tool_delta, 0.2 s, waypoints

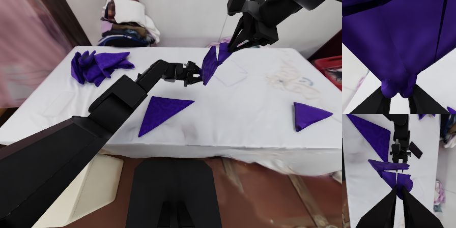R 189 168 334, -31 89 34, 2 -35 94, 13. L 161 329 395, 99 9 -5, -9 53 -84, 27. Base. Camera 450, 0 87 50, 100 0 0

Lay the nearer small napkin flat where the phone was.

R500500500500500500487 L503499500501501500473 B500500500
